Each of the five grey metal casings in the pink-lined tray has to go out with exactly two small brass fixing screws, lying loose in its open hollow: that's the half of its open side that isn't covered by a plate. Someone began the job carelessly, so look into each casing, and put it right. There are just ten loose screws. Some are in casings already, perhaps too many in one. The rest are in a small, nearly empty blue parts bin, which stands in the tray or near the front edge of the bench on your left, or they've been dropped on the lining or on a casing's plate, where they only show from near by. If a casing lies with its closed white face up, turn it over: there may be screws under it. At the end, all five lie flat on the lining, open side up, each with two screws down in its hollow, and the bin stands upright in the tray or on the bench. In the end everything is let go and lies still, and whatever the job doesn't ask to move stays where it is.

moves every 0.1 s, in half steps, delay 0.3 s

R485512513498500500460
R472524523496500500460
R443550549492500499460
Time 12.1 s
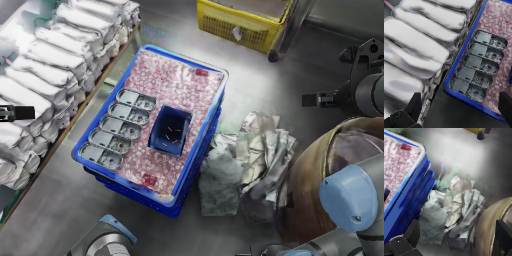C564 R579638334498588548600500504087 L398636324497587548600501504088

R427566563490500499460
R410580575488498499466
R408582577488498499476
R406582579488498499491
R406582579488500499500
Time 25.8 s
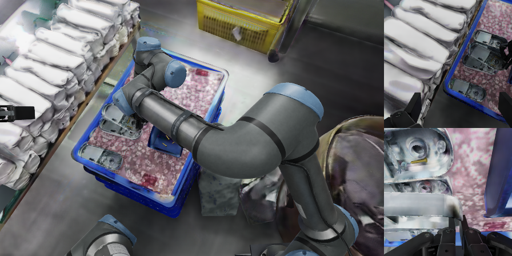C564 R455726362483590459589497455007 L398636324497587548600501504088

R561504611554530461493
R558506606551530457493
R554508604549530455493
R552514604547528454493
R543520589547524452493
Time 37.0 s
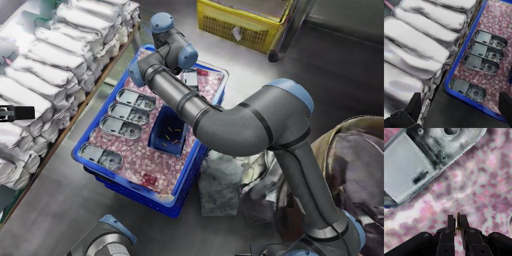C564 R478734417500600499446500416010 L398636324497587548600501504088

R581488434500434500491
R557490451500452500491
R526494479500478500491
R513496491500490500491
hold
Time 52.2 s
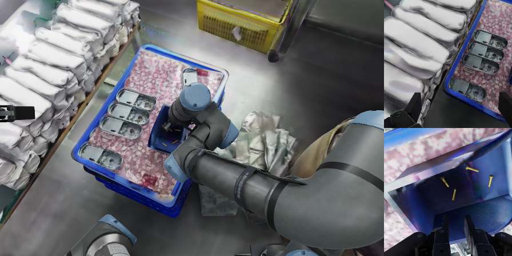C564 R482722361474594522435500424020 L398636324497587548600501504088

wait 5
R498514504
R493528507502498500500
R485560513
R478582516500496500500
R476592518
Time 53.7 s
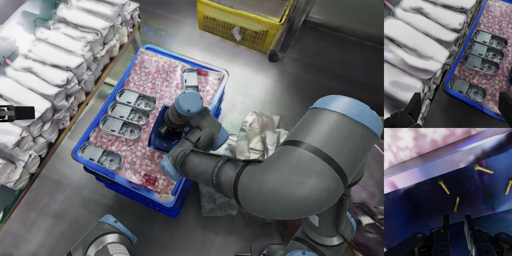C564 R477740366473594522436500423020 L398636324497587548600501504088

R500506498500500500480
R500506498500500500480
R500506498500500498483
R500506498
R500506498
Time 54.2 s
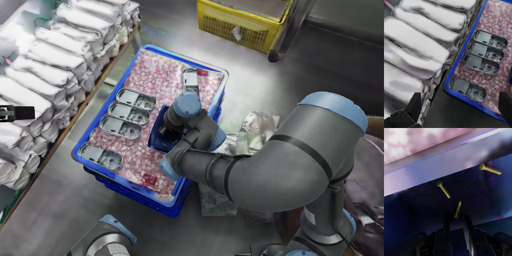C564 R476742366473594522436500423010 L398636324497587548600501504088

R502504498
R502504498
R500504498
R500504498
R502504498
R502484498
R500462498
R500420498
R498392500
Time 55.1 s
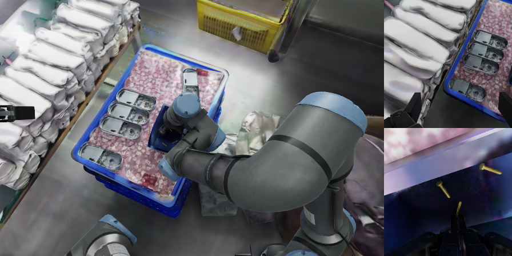C564 R476742366474594522436500423003 L398636324497587548600501504088

R488380499500498500498
R478386498498498498498
R432448493491492489498
R393504487486488480498
R363548484483486474498
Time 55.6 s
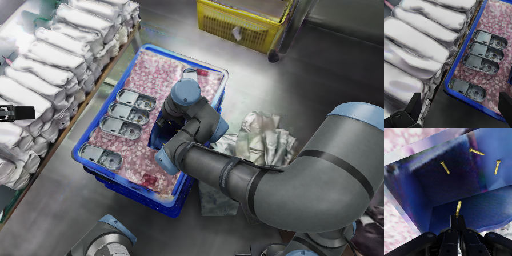C564 R475720366475594521437500423003 L398636324497587548600501504088

R365550482483486474498
R369550485483486474498
R373550485484486476498
R403540488488490481498
R429530491491492487498
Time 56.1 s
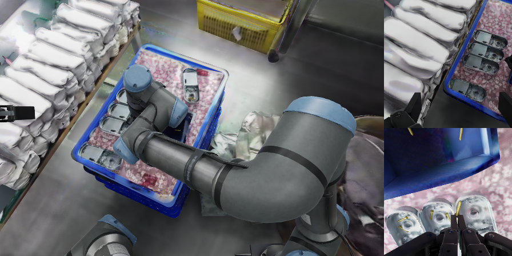C564 R448725363491599507445501417003 L398636324497587548600501504088

R468516495495496493498
R484508496
hold
hold
hold
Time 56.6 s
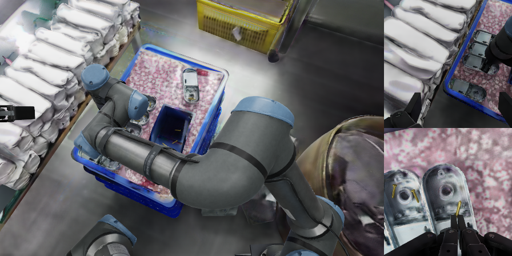C564 R433731361500600500449500414003 L398636324497587548600501504088

hold
R504516496500502500498
R507530495
R511540491500504500498
R509540493
R507526495
R502514496
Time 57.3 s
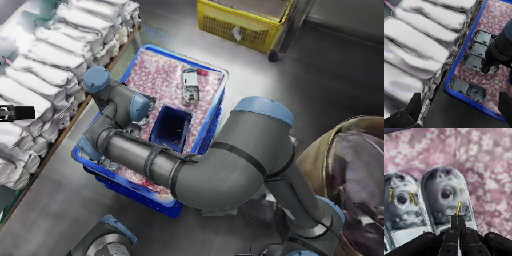C564 R434734361500600500449500414002 L398636324497587548600501504088

R500502498500502500514
R500502498500502500511
R502478498500500500510
R504456498
R530418499502496498506
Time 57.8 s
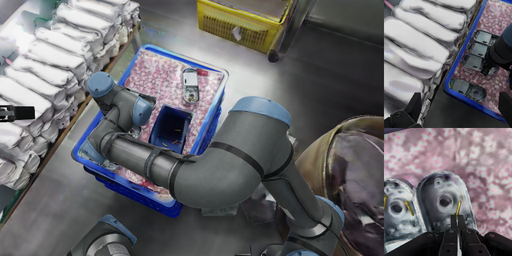C564 R435738360500600500447500415015 L398636324497587548600501504088

R556394502504492498506
R602410502506488499505
R628440503506486499500
R647474501506484497500
R649486501506484497500
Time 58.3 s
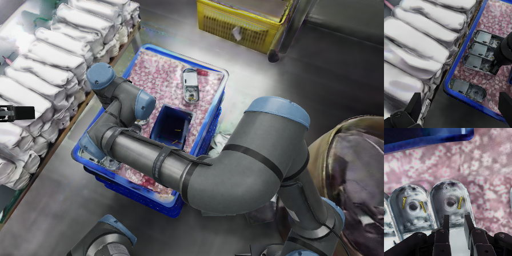C564 R444722360501600502452502412019 L398636324497587548600501504088

R647502501506484497500
R642510502506486499500
R608516503504488498500
R580516502504492500500
R536510502
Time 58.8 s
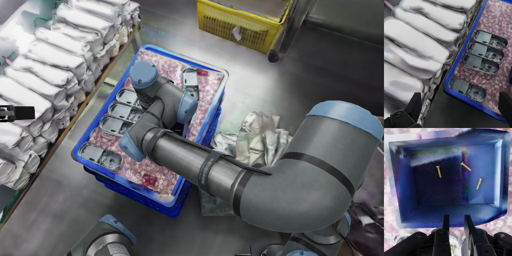C564 R477720360503600506463507407019 L398636324497587548600501504088

R518502500
hold
hold
R502520504
R503542506
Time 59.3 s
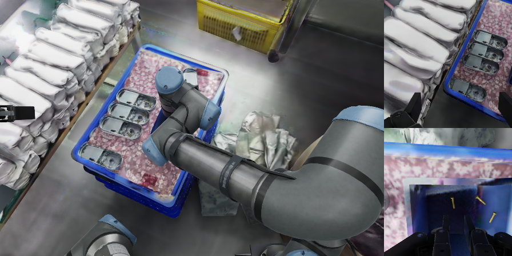C564 R487722360503600508467509406019 L398636324497587548600501504088

R505584509
R507608509
R505596507
R505568507
R504532502
R504516502
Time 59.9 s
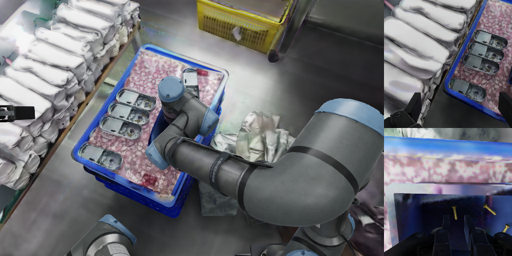C564 R488739361502600508467509406019 L398636324497587548600501504088

R502502500500500498481
R502502500500500498481
R500502500500500500483
R498502500500500500495
R500502500500500500495
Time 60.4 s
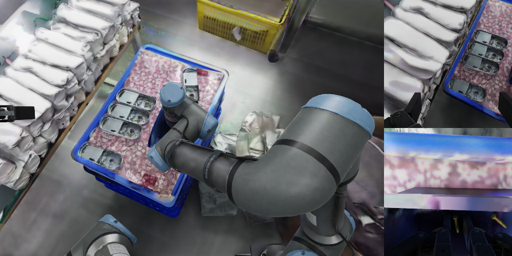C564 R488743362503600508467509406011 L398636324497587548600501504088

R502502500500500498495
hold
hold
hold
hold
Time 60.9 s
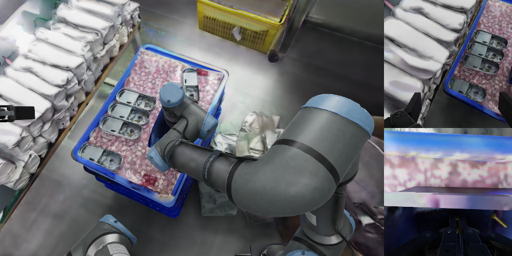C564 R488743362503600509467509406005 L398636324497587548600501504088

R500482500
R500464498
R500424500
R498398502
R498380502
R498380502
R461418504498500502495
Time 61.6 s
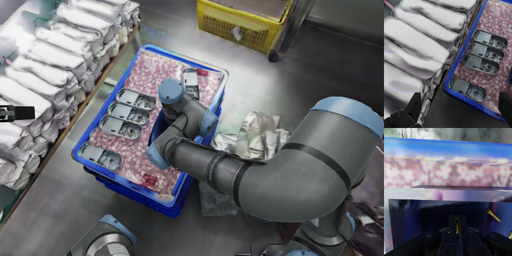C564 R488733362504600508467509406005 L398636324497587548600501504088

R423458508496498504495
R387510509494496503495
R379532508494496501495
R372546509494496501495
R370546509494496501495
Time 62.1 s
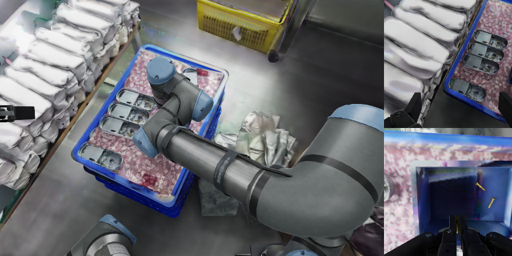C564 R480717363502600507467507406005 L398636324497587548600501504088

R376546510494496503495
R381544508494498501495
R411534505
R433524503498498502495
R470512501
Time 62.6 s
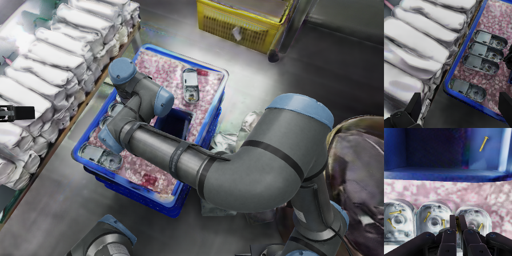C564 R449728365500600501470501404005 L398636324497587548600501504088

R484504500
hold
hold
hold
hold
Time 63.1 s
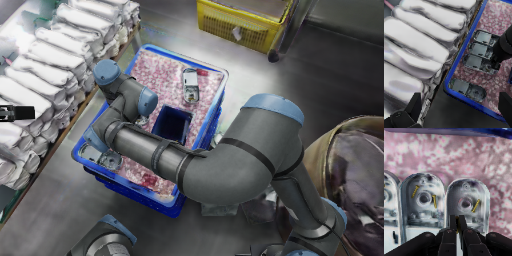C564 R440731366500600500471500404005 L398636324497587548600501504088

R506512499
R512526497
R517538496498498498495
R516538498
R512526497
R508514499
R504504500500500500514
R502502502500500500508
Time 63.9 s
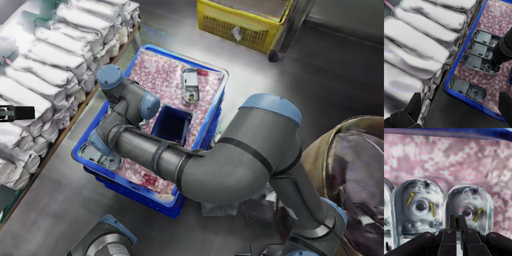C564 R442737365500600500472500404005 L398636324497587548600501504088

R504484500500500500508
R504466500
R517428496500494496506
R527404493501488492506
R563406478500476482506
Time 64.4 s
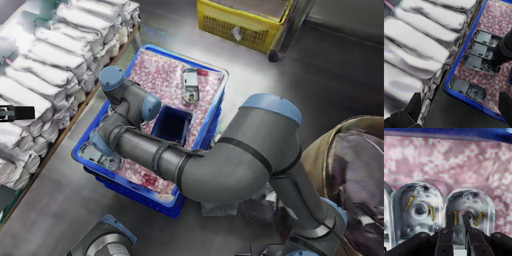C564 R443736365501600499472500404013 L398636324497587548600501504088

R584424466500470476500
R609458455499462472500
R615478453499462472500
R615502453499462472500
R609508457499466472500
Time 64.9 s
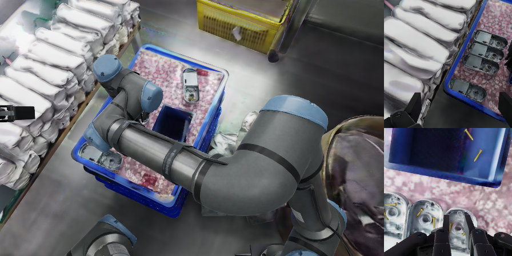C564 R458718359515599501490502400019 L398636324497587548600501504088

R582516468498474480500
R557516478499482486500
R525510490501492494500
R509502495
hold
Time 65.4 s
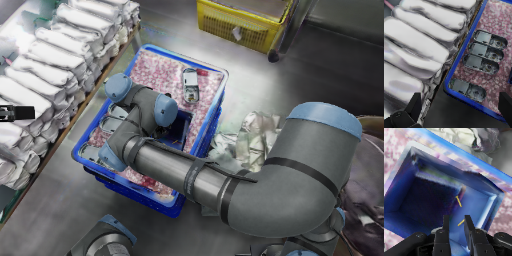C564 R478720351532595504514500401019 L398636324497587548600501504088

hold
R504512500
R510526501
R524558504
R534580505
R536588506
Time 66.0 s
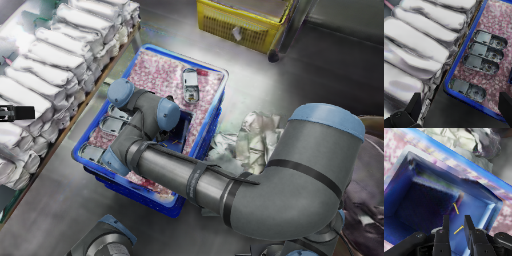C564 R481723350534594506516500401019 L398636324497587548600501504088

R532582505
R524558504
R518540504
R510518501
R506510501
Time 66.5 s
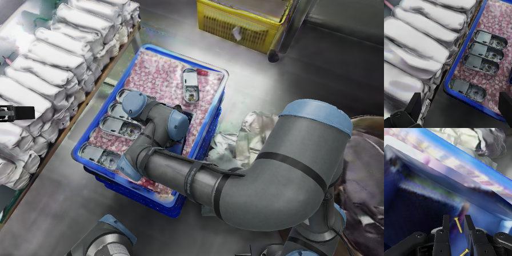C564 R487740351534594506516500401019 L398636324497587548600501504088

R502504500500500500481
R502504500500500500481
R502504500500500500483
hold
hold
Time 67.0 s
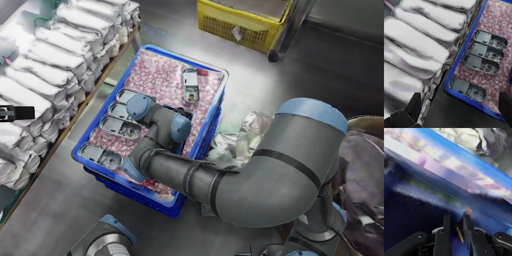C564 R488742351533594506516500401004 L398636324497587548600501504088

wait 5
R502482500
R502462500
R502420500
R500396502
R494378501
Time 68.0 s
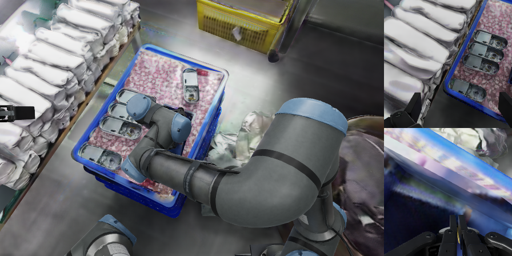C564 R489740351534594505516500401000 L398636324497587548600501504088

R488380499
R500500500
R500500500
R504514500
R496464502
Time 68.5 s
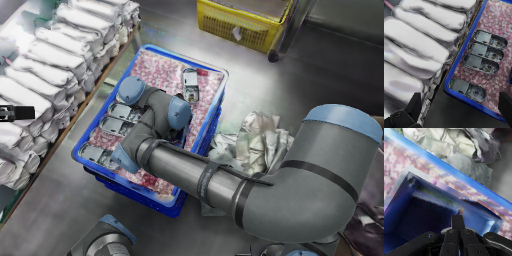C564 R488719351534594505516500401001 L398636324497587548600501504088

hold
hold
R496500502497506510519
R494502501494514519519
R492504503488524537517
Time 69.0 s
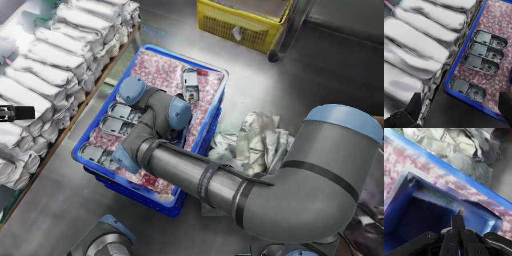C564 R488720351534594505516500401001 L398636324497587548600501504088

R489504505485530545500
R489502505488526543500
R492500503491522533500
R496498502494510518500
R498498502497506508500
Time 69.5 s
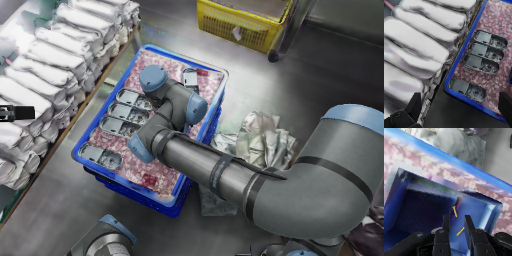C564 R486722352508599493500493400020 L398636324497587548600501504088

hold
hold
hold
hold
R500514498
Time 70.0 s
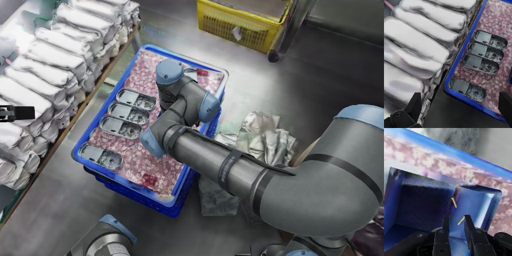C564 R485722352500600491495491401020 L398636324497587548600501504088

R502528498500498500500
R503560494
R501580492500496500500
R501588492
R499582492
R501560494
